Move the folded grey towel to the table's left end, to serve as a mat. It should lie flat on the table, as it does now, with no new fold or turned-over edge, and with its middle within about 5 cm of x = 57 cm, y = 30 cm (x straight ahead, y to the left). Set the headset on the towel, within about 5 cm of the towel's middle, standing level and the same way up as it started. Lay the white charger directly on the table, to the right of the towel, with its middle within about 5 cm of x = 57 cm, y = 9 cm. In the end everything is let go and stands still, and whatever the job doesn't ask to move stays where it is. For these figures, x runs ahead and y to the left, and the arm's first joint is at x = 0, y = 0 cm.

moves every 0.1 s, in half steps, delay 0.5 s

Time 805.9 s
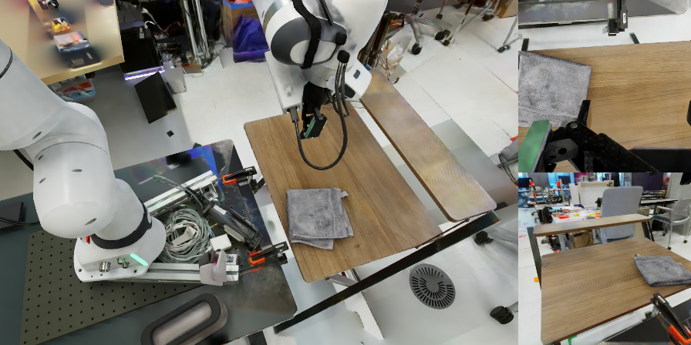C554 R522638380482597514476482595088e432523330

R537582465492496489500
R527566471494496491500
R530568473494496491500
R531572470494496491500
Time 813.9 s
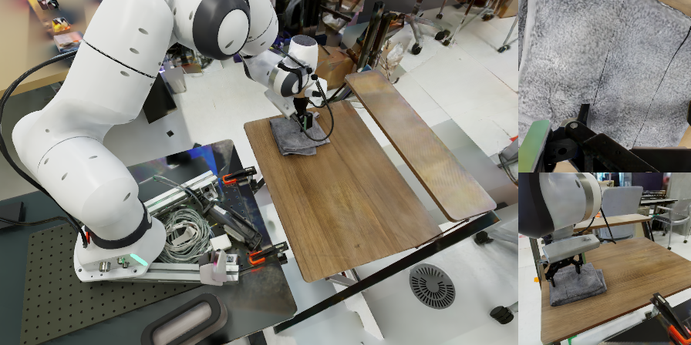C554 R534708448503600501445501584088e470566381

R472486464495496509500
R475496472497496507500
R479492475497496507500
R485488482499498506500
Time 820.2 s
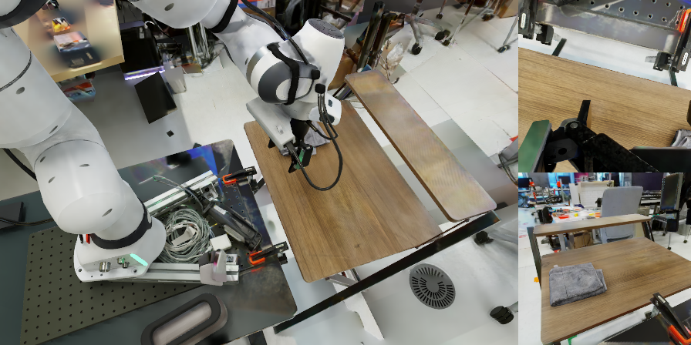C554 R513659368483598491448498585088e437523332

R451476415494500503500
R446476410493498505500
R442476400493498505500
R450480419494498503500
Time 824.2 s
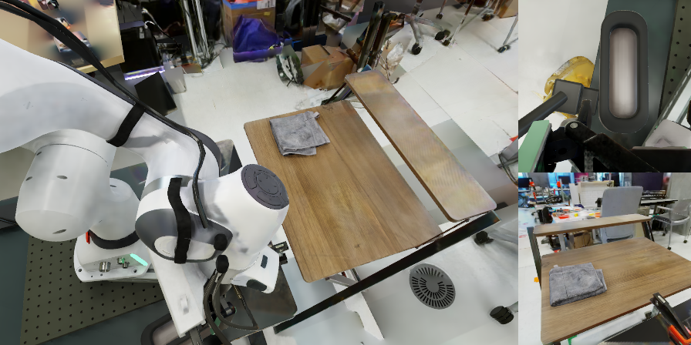C554 R468658283462590480450499587088e398526314

R492512499
R494506501
hold
hold
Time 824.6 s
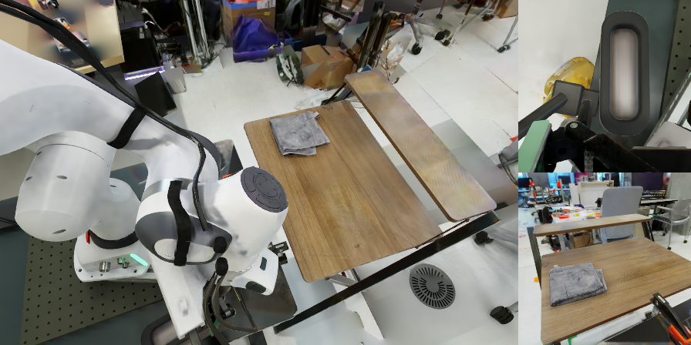C554 R467659282462590479450499586088e399526314

hold
hold
R491522493496502503500
R479546485495502507500
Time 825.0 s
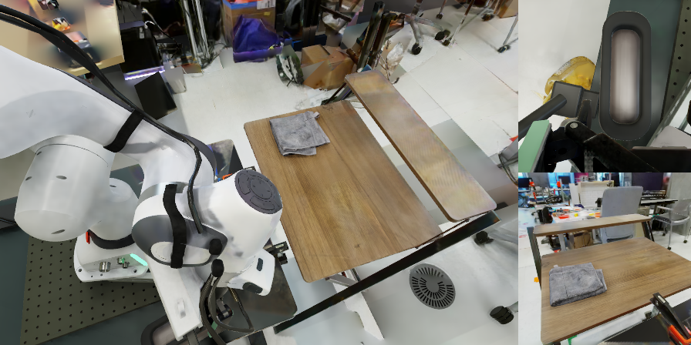C554 R466661282463590479449499586088e399526314

R468568479495502509500
R463578476496502511500
R465574474496502511500
R474552478497500509500
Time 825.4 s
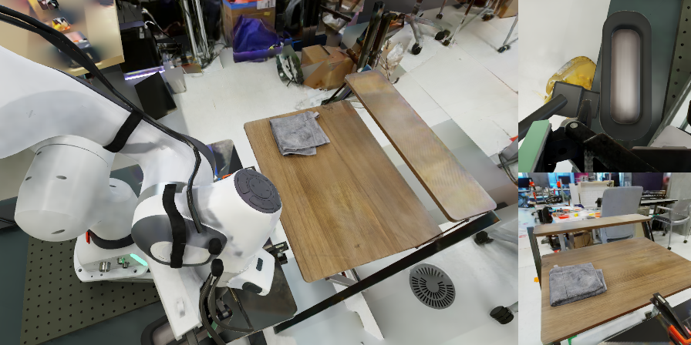C554 R466661282464591478449500586088e400526314

R478544479497500509500
R482538481497500507500
R485536482
R485534484
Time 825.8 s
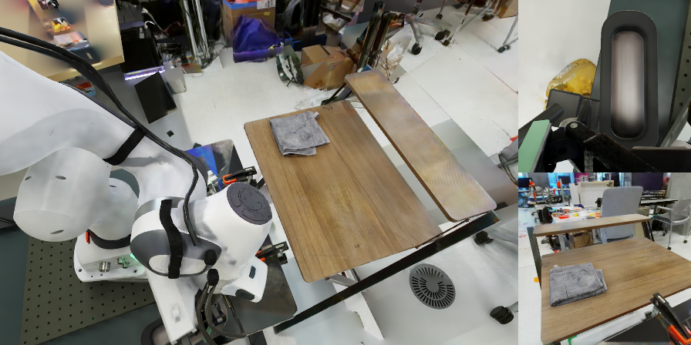C554 R462670280462590477450501586088e407525314

R485530484
R485526486
R485524486
R487522486
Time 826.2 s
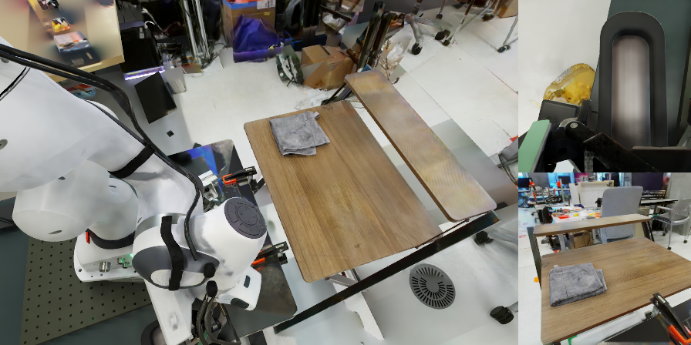C554 R460676278461589477449500586088e415523314

R487522486
R490516488
R492512489
R494508491
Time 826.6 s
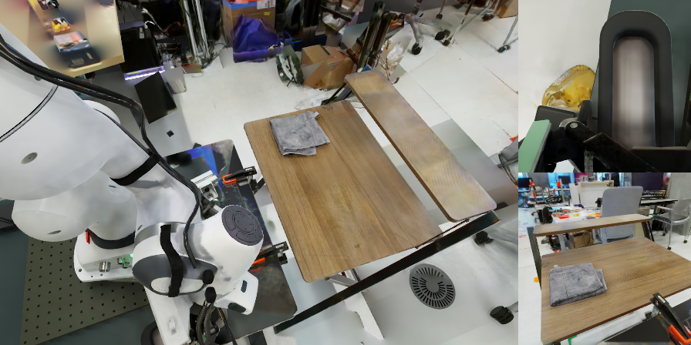C554 R458680277461589476449500586088e422523313

R496504490
R498504490
R498504490
R498502490
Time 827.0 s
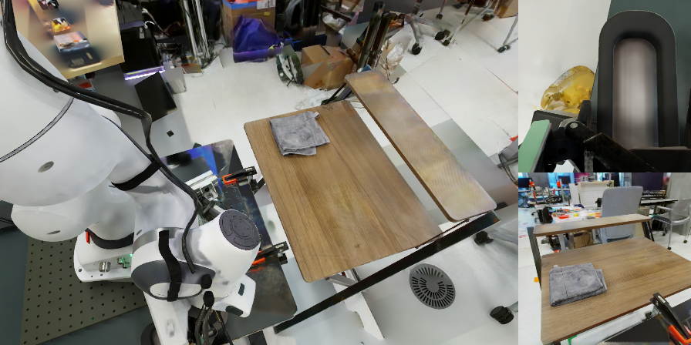C554 R457682277460589477450500586088e425523313

R500502490
R502500489
R503500493
R503500495
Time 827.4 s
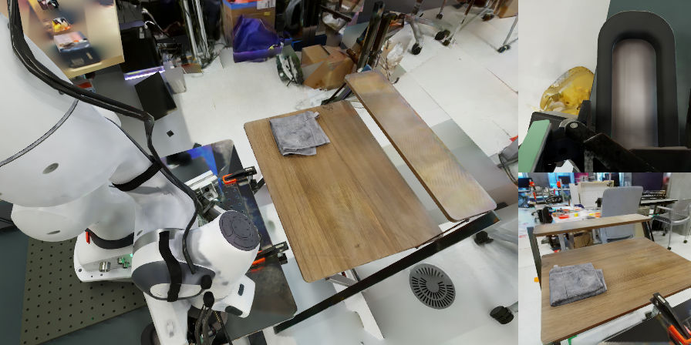C554 R457682277460589477450500586088e426523313

hold
hold
hold
hold
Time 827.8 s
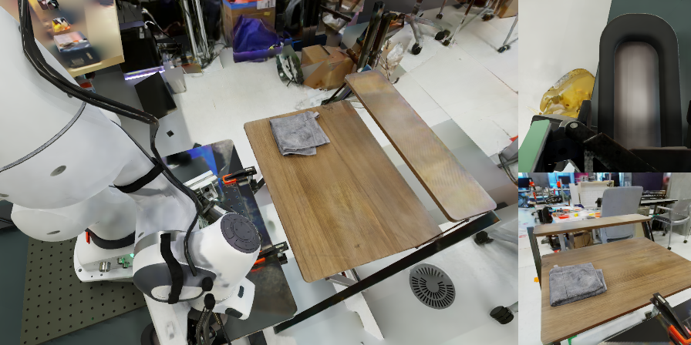C554 R456682276459588476450500586088e428523313

R500498502502500500460
R500498502502500500460
R500498502502500500460
R500498502502500500460
